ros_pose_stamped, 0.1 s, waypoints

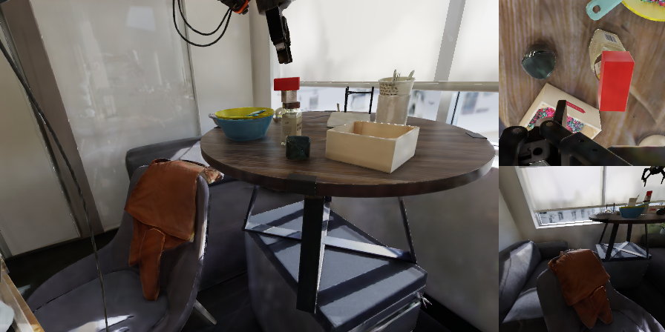R 627 -322 197, 8 -21 -97, 93 36 0, 89. Camera 73 -610 186, 75 56 -36, 58 -81 -5
pose: {position: {x: 0.6275, y: -0.3216, z: 0.1972}, orientation: {x: 0.561, y: 0.819, z: -0.066, w: 0.094}}
gripper: {position: 0.0886}

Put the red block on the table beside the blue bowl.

pose: {position: {x: 0.6350, y: -0.3303, z: 0.1972}, orientation: {x: 0.564, y: 0.819, z: -0.060, w: 0.085}}
